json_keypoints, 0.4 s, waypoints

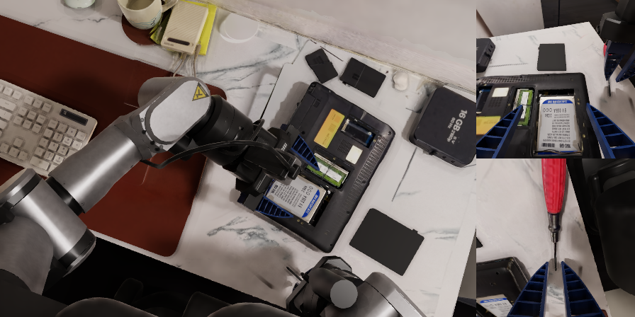R 167 -79 33, 7 17 -98, -92 39 0, 18. L 307 -18 79, -14 -81 -57, -98 17 0, 88. Camera 156 35 1075, 16 6 -98, 35 -94 0
{"right": {"points": [159.0, -99.1, 150.6, 184.7, -86.4, 32.5, 149.9, -71.8, 32.5]}, "left": {"points": [324.3, 78.7, 148.1, 254.0, -8.8, 79.5, 360.0, -27.6, 79.4]}}

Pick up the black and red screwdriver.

{"right": {"points": [157.4, -99.9, 128.3, 181.9, -86.9, 10.1, 147.7, -72.9, 10.3]}, "left": {"points": [324.3, 78.5, 148.2, 254.4, -9.1, 79.7, 359.6, -27.8, 79.5]}}
